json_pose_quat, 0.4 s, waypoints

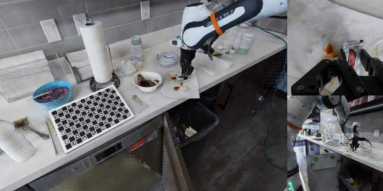R 680 -36 36, 2 -2 -100, -91 41 -3, 32. Camera 167 508 525, 66 -37 -65, -52 -85 -5
{"arm": {"position": [0.680, -0.036, 0.036], "rotation": [0.003, -0.544, 0.839, -0.015], "gripper": 0.032}}

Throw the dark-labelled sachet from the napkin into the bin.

{"arm": {"position": [0.661, -0.033, 0.071], "rotation": [0.000, -0.544, 0.839, -0.002], "gripper": 0.000}}
